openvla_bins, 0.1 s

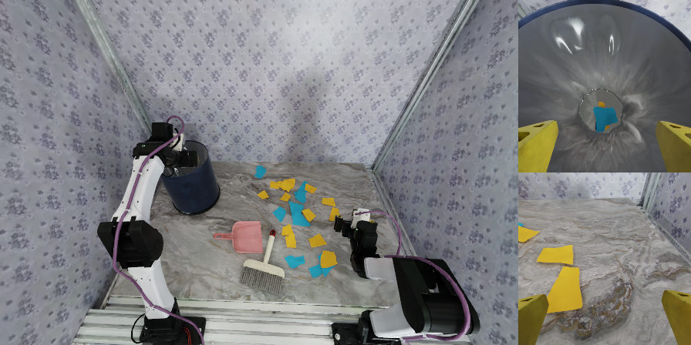R 386 194 838, 26 -39 88, 97 12 -23, 93. L -303 -46 819, -1 5 100, 100 -6 1, 79. Camera 831, -2 -68 -73

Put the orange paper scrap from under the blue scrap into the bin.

128 128 128 128 128 128 255 128 128 128 128 128 128 221
